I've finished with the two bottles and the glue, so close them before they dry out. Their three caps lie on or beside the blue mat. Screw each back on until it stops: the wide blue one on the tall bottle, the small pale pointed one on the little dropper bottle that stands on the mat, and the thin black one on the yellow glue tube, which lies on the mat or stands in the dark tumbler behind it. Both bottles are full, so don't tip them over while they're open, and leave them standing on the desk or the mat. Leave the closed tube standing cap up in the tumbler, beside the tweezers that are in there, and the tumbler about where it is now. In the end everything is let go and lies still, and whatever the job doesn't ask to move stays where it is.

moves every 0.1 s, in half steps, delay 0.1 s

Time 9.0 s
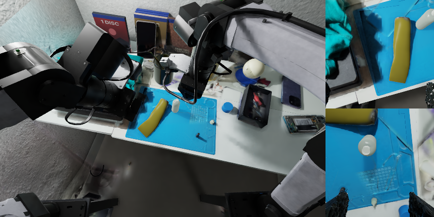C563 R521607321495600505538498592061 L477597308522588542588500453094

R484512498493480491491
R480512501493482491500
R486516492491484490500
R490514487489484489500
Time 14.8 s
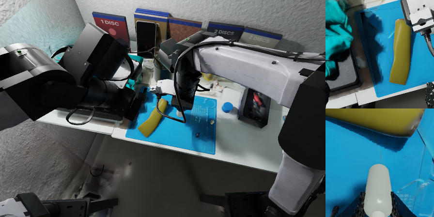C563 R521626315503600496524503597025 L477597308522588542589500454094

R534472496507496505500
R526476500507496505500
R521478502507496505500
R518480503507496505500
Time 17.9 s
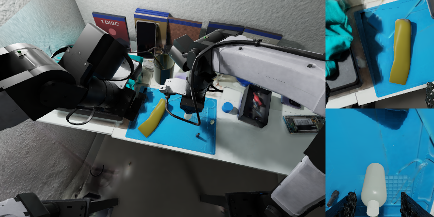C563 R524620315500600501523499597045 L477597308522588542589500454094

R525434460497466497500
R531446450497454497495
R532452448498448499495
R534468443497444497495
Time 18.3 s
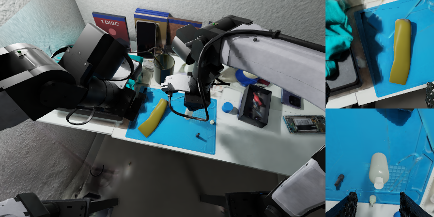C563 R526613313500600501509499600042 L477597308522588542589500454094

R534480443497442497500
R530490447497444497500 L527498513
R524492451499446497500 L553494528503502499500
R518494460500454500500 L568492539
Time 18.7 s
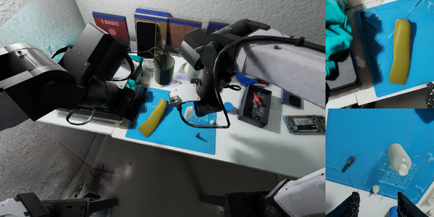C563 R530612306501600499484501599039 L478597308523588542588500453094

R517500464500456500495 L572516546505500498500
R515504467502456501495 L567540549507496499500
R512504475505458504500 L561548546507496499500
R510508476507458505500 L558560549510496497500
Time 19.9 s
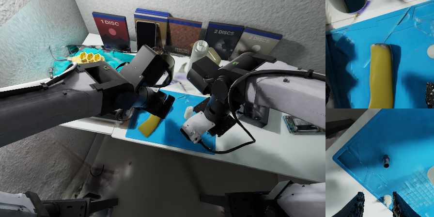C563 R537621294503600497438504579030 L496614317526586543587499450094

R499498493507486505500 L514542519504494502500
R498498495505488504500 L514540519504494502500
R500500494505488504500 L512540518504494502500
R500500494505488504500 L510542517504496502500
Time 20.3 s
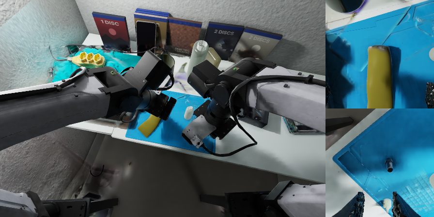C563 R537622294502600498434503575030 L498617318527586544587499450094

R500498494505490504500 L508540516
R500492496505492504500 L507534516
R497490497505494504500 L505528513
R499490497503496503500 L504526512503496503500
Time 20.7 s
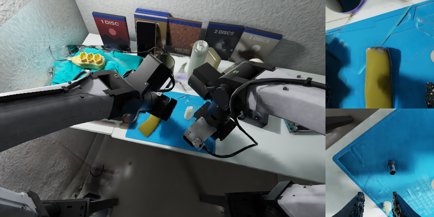C563 R537623293502600498432503573030 L498619318527585545587498450094

R500490496 L504526512503496503500
R500490496 L504526512503496503500
R500492496 L503522510
R500496496 L500514504
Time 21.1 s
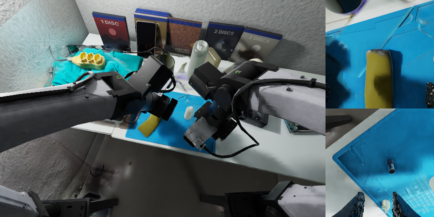C563 R537622293501600499431501573030 L499621319526585545587499451094

L501504503
hold
hold
hold
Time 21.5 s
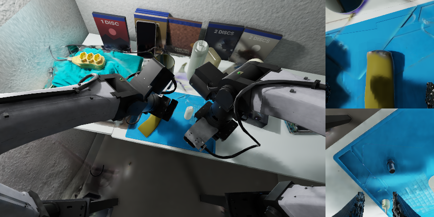C563 R537622293501600500431501572030 L499622320525585547588500452094

hold
L503516508497500501487
L507530514497498501487
L511542522497498501480
L515538528501498498486
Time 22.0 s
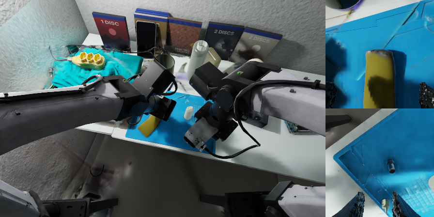C563 R537622293501600500431501572030 L499626320524586545588501452079

L513514527504498495493
L514506529505498493491
L514502529507498494491
L513504527504498495495
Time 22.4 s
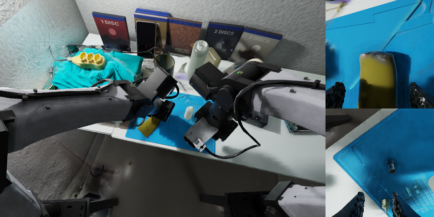C563 R537622293501600500431501572030 L500632321523586544588501452063

L511504526
L510498528
L511494531504498495500
L513494531504498495500
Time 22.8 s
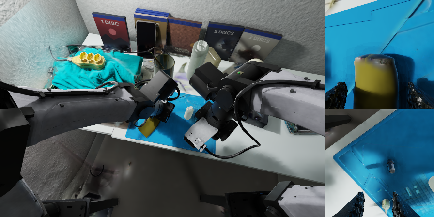C563 R537622293501600500431501572030 L501636322523587544588501452061

L511488531507498494500
L509490530507498494500
L508492529504498495500
L504494528
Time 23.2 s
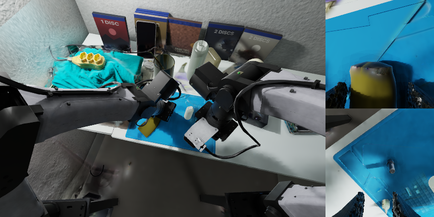C563 R537622293501600500431501572030 L503637323524586545588501452060

L503492525
L500492522503498497460
L501490520503500499460
L499492519501500498460
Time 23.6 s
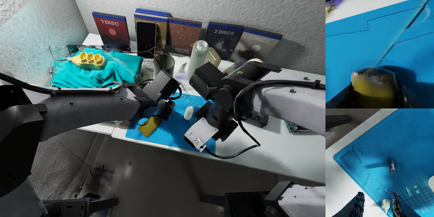C563 R537622293501600500431501572030 L503637324524586545588501452035

L499492519501500498471
L498492516501500498471
L501492509501500498471
L504492502
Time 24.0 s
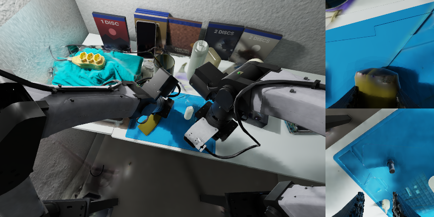C563 R537622293501600500431501572030 L502637327524586546589500454030

L507494499
L505496498
L503496497
L503498497
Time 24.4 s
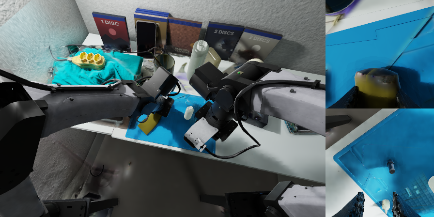C563 R537622293501600500431501572030 L503636327524585547589500454030

L503498497
L503498497
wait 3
L499476497
L498452499
L499428497
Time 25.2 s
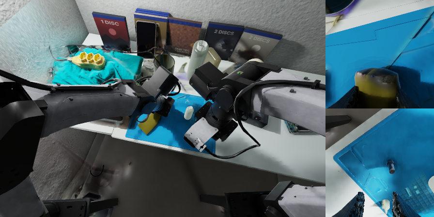C563 R537622293501600500431501572030 L503635327523586546588501453030

L497410497503502497490
L493392491512510486490
L490376487521518474490
L492400488521516476490
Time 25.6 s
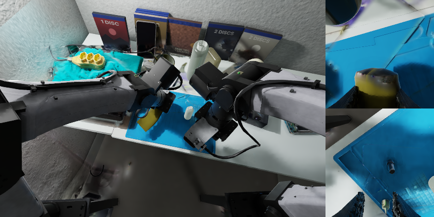C563 R537622293501600500431501572030 L503627327526585546587500451030

L492408493522518472490
L496410494525522469490
L496430494521518474490
L500408496528520468490
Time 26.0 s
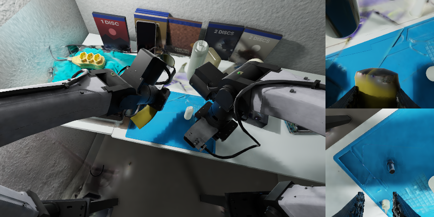C563 R537622293501600500431501572030 L500615324540578549582494442030

L507390499533524462490
L504410495526520467490
L511400500530522465490
L519394501533524462490
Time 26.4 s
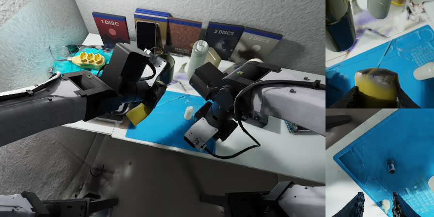C563 R537622293501600500431501572030 L501604324554567552575490435030

R494514504 L523392503539528462490
R487530505 L526384504546528462490
R481542510 L537380511551530465490
R476554516 L540382512553530465490
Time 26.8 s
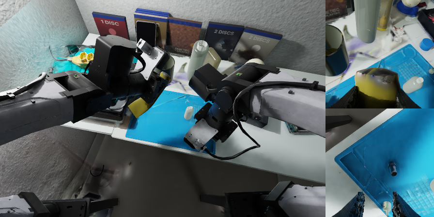C563 R537623292501600499430502572030 L503596324566554552567489426030

R474554522 L545384516555530466490
R476550523505504504500 L548384520556530464490
R478540521505504504500 L553390524555530466490
R484534519505504504500 L556392527555530466490
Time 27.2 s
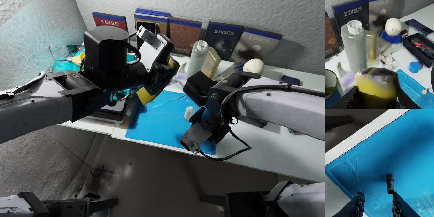C563 R535630293502600498429503571030 L511583327581532550553498415030

R487532516503504503500 L554396531557528467490
R490536513 L553396528559528466490
R491528511 L544414524560526468490
R488520513 L535432521563524472490
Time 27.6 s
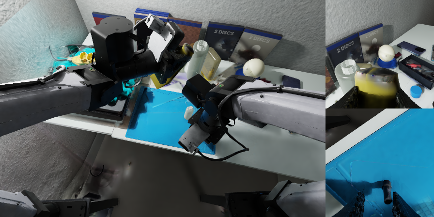C563 R535633293501600499429502571030 L520575332589512543542511410030

R490516513504504502471 L527448518565522473490
R491514511502504501471 L523456518566522475490
R492514510502504501490 L520458515564520474490
R492516510502504501495 L515456510559518477490
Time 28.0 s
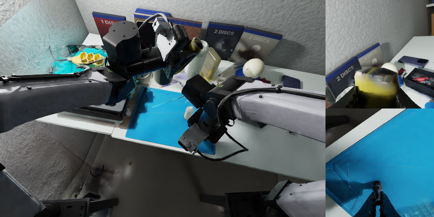C563 R534633294501600499429501571007 L525576337594496534534528410030

R492516510502504501495 L511456505554514479490
R492516510502504501495 L503456499542510482490
R492516510 L501462498536508485490
R492516510 L499472502534508486490
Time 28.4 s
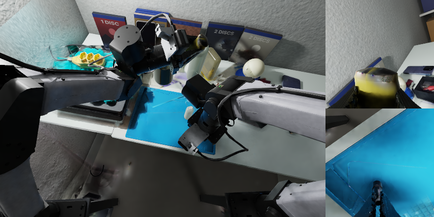C563 R534633294501600499429501571006 L528574338595486527530540414030

R492516510 L501482507534506486490
R492516510 L503492510531506487490
R492516510 L500492506526506489490
R492516510 L497486503521504491490
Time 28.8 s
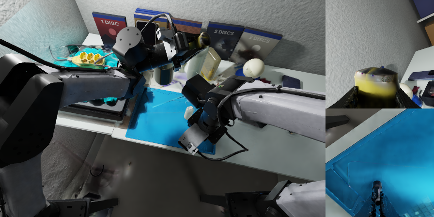C563 R534633293501600499429501571006 L530574340596478519528550418030

R492516510 L492482499516502492490
R492516510 L490482498512500492490
R492516510 L491488501509498493490
R492516510 L490492503507498494490
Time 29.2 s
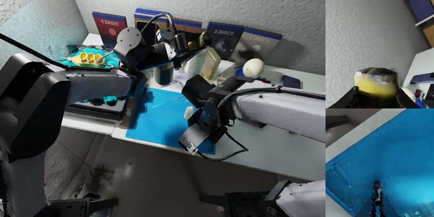C563 R534633293501600499429501571006 L530572339595476517528554420030

R492516510 L492496503505498498490
R492516510 L494500504
R492516510
R492516510
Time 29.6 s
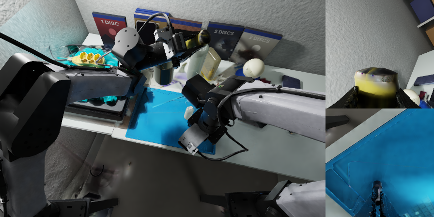C563 R534633293501600499429501571006 L529571340595474517529555422030

R492516510
R492516510
R492516510
R492516510
R492516510
R492516510
R492516510
R491516511
R492516510
R492516510
R491516511
R492516510
R492516510
R491516511
R492516510
R492516510
R496508505
R498500499
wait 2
R499500502502504501519
R499500502502504501519
R499500502502502501514
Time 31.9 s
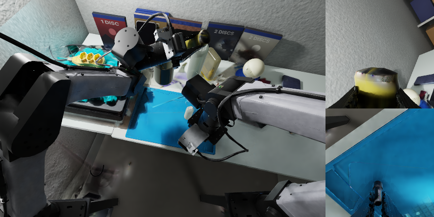C563 R535633293501600499430502571017 L529571340595474517529555422030

R496498505
R495496507
R497496507
R497500507
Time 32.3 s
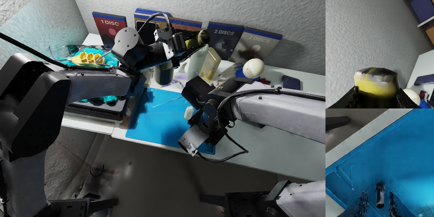C563 R535633293502600499430502572024 L529571340595474517529555422030

R497504507
R498508506
R498512504
R498512504
R498508504
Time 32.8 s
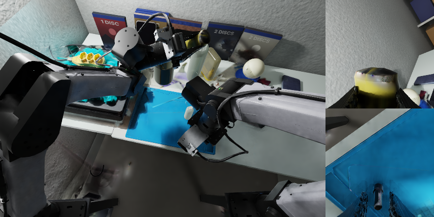C563 R534634293501600500430501572024 L529571340595474517529555422030

R498506504
R499506502
R501506503500500500490
R501506503498500499490
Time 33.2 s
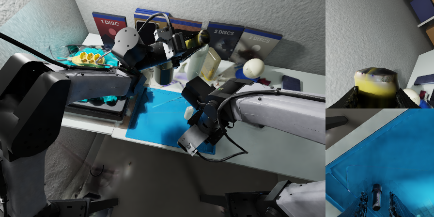C563 R534634293500600500430500572022 L529571340595474517529555422030

R502506501498500499486
R502506501498500499488
R500506500498500499492
R500506500498500499494
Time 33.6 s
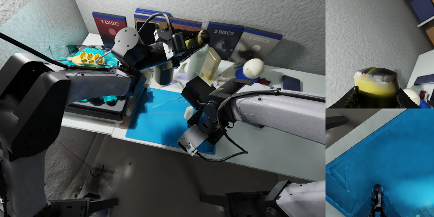C563 R534634293500600500430500572007 L529571340595474517529555422030

R501506498498500499495
R501504498498500499495
R501504498
R501504498
R501504498
R501504498
R501504498
R501504498
R501504498
R501504498
R500474500
R499446502500500500494
R498406521509498506494
R496374537517496511494
R500352548526496517494
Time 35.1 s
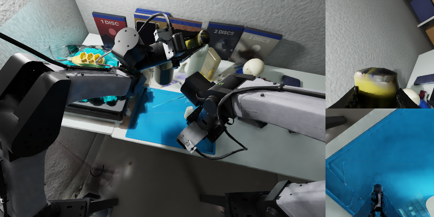C563 R533629296499600502431498572007 L529572340595474517529555422030

R504342549527494518494
R507344546527492518494
R508348544526492515494
R507350542527492518494
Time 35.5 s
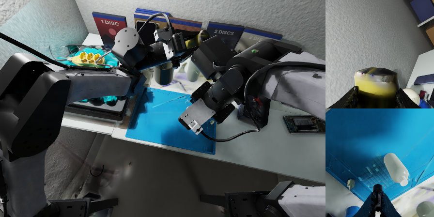C563 R531607307488598517431479570007 L529572340595474517529555422030

R505348541527490518494
R505344541529490518494
R505342541531490519494
R504348538529492518494
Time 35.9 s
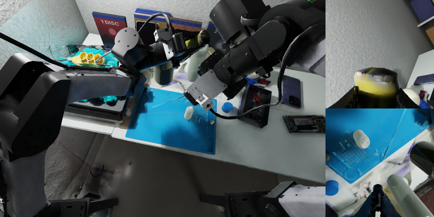C563 R530585317478592531433462564007 L529572340595474517529555422030

R504356538527492518494
R501362541526492517494
R499368545526492517494
R499412534519492512494
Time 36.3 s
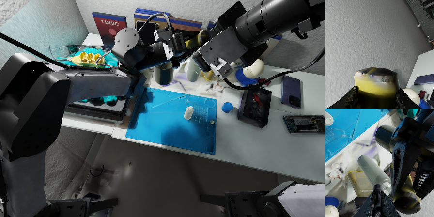C563 R529566324469585542436448557007 L529572340595474517529555422030

R501452520512494507494
R501484509506494502494
R500486506506496502494
R501486509507496503494
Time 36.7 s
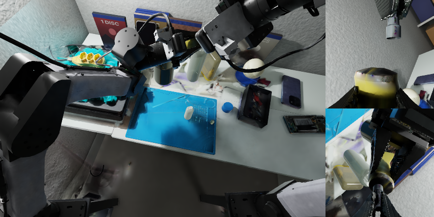C563 R528561329466583545436444553007 L529572340595474517529555422030

R501484509507498503494
R499490513507498503494
R498492514507498503494
R498490514509498504494
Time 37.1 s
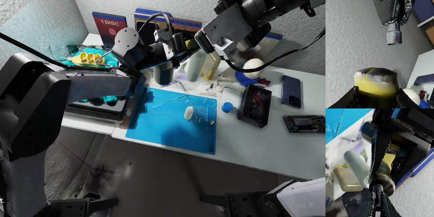C563 R528562329465583544436445554007 L529572340595474517529555422030

R500486515509500504494
R501482513511500505494
R501478513511500505494
R501478513512500503494
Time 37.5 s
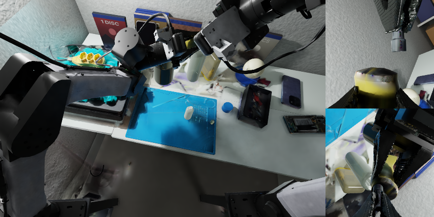C563 R528563329465583543436446554007 L529572340595474517529555422030

R499478513512500503494
R500478511511500505494
R501482509509500504494
R503484503506500502494
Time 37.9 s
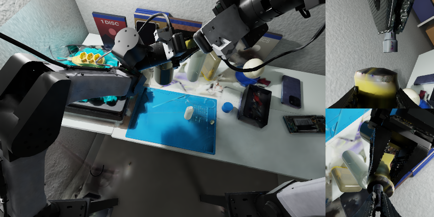C563 R528562331465582546437443552007 L529572340595474517529555422030

R501488498
R500490496
R500490496
R500490496
R500490496
R500490496
R500492496
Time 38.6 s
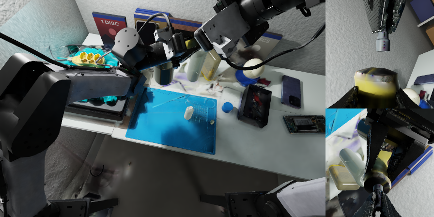C563 R528561331464581547437442552007 L529572340595474517529555422030

R500496494
R502498494
R502498494
R502498494
R502498494
R502500494
R502500496
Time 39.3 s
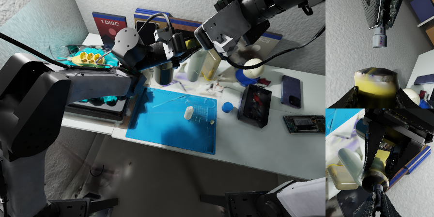C563 R528560331464580547437442551007 L529572340595474517529555422030

hold
R501504498
R501504498
hold
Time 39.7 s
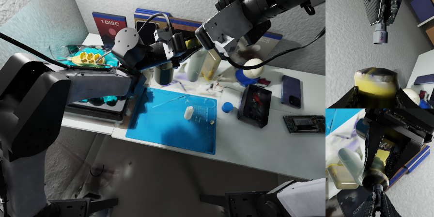C563 R528560331464580547437442551007 L529572340595474517529555422030

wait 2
R502504505502500501494
R507506509506500502494
R507508509506500502494
R508510516509502504494
R507506525511502505494
